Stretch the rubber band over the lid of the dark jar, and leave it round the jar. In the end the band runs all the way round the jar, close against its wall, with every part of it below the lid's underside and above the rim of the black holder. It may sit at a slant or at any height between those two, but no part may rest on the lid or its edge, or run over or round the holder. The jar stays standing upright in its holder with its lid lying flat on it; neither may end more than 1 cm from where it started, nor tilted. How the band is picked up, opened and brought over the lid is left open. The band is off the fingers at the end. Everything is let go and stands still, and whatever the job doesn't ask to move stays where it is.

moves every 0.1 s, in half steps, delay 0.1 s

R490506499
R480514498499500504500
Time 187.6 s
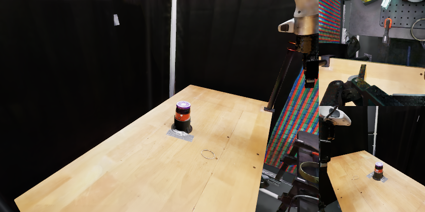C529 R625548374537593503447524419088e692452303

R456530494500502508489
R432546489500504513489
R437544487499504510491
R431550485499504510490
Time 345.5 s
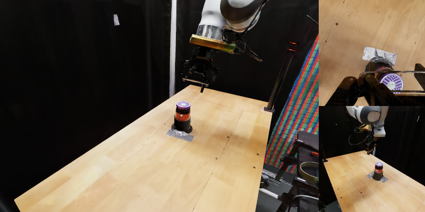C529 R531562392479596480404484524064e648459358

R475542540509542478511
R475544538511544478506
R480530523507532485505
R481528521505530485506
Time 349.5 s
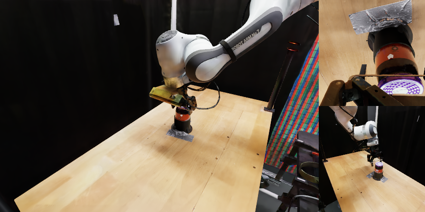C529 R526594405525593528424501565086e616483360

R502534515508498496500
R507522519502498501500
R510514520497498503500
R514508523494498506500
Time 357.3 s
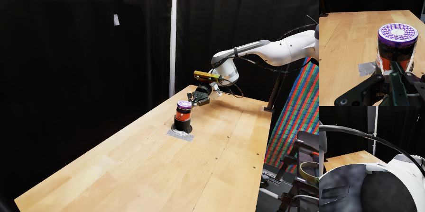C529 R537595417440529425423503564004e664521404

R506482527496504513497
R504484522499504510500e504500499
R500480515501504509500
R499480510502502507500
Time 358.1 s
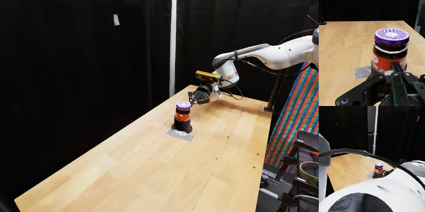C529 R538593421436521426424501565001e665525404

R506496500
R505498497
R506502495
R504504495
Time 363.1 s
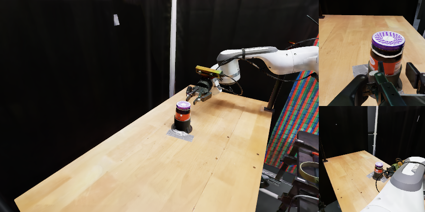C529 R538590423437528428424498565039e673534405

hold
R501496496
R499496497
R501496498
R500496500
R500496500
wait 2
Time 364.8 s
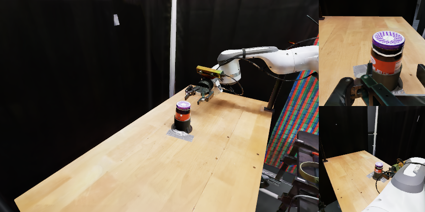C529 R539589423436527428425499566072e674533405

R512506514504498499513
R505502510504496499513
R501502509504496499507
R500504508e477482499
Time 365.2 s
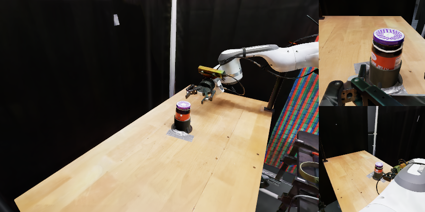C529 R541590425436527428425499566088e674530405

R500504508e477482499
R499504510
R499500510505496497500
R497498510505496497500
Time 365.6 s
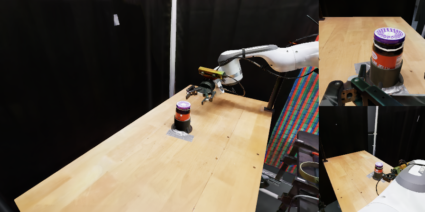C529 R541591425435526428425499567088e673530405

R497496510507496498500
R500500500500500500500
hold
R501500498
R499502496
R500502494
R500502492
R500502492
R494504492
R488506490
R486506491
R480508490
R476508490e475490500
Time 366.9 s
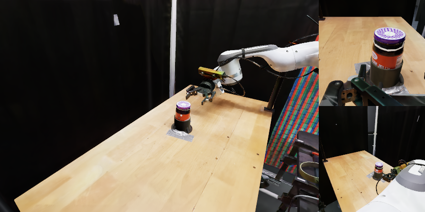C529 R541591424436526428425499566088e673529405

R473510494e471488499
R472512495
R471514499
R470514501
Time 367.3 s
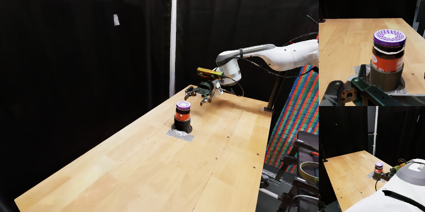C529 R539591423436525427425500566088e671528405

R470516503
R468518502
R468518501e467502498
R472516502e471502497
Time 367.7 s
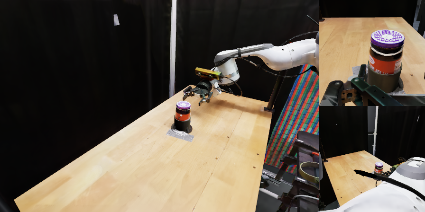C529 R537591422436525427425500566088e668528405

R479516502
R484514503
R487512502
R489514503
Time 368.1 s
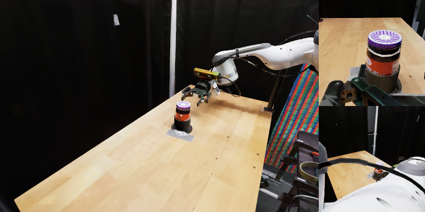C529 R535591423436525427425500566088e666527405

R489514501
R487514500
R490510499
R492504500
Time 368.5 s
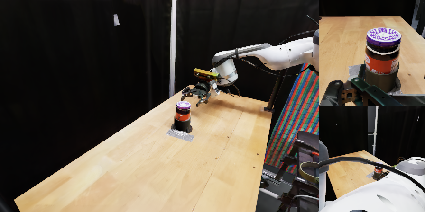C529 R534593423436526428425499566088e665527405

R496502501
hold
hold
hold
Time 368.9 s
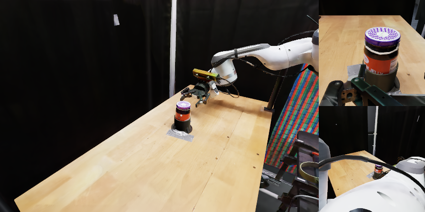C529 R534593423436527428425499566088e665527404

hold
hold
hold
R500494500
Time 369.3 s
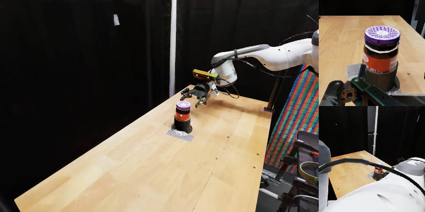C529 R534594423436526428425500567088e665528404

R500494500
R500494500
R501494498
R501496498
hold
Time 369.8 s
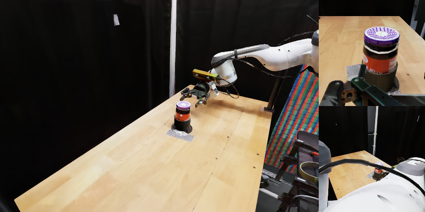C529 R533593423435526428426499567088e665528404

hold
hold
hold
hold
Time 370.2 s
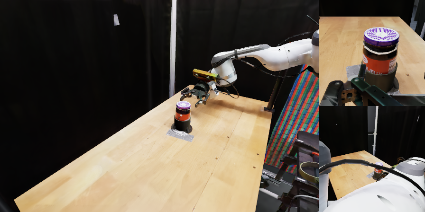C529 R533593423435526428426499567088e665528404

hold
hold
hold
hold
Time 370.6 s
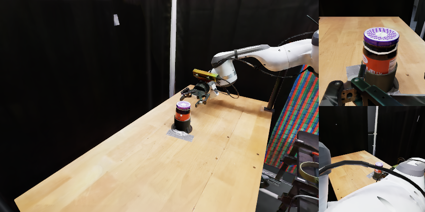C529 R533593423435525428426499567088e665528405

hold
hold
hold
hold
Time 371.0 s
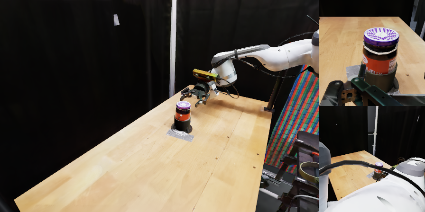C529 R533593423435525428426499567088e665528405

done
